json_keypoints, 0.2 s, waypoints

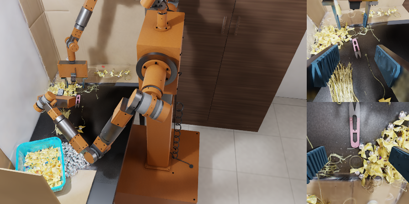R 521 -99 75, 4 16 -99, 97 23 8, 88. L 501 60 142, 1 -80 -61, -100 -1 -1, 50. Camera -106 989 1196, 10 -67 -74, -99 -14 0
{"right": {"points": [516.0, -118.0, 193.6, 468.6, -111.4, 71.0, 573.4, -86.4, 79.5]}, "left": {"points": [500.2, 155.8, 214.4, 466.3, 60.1, 141.5, 536.5, 60.6, 142.0]}}

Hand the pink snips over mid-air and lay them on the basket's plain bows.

{"right": {"points": [514.7, -103.2, 155.7, 460.0, -98.3, 36.1, 565.2, -73.9, 37.8]}, "left": {"points": [500.7, 156.9, 213.0, 466.9, 61.3, 139.9, 537.0, 62.1, 140.1]}}
